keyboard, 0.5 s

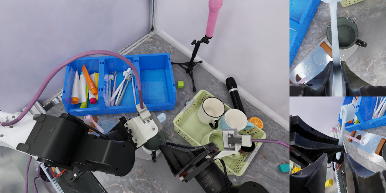R 60 467 106, -56 6 83, 54 78 31, 26. L -23 517 141, 60 65 47, 52 13 -85, 10. Camera 767, 0 89 46, 100 0 0

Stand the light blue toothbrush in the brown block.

R> a1 r1 s1 z2 L> d2 s4 i1 e1 x10
